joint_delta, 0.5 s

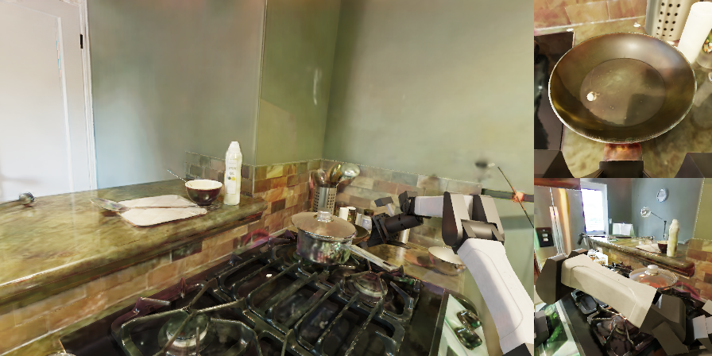R joints -59 152 135 -34 -40 -34, 393 -481 27, 80 -8 -59, -14 -99 -6, 32. Camera 150 488 432, 61 -77 -20, -77 -64 8

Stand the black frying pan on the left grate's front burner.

R492436546423476493468
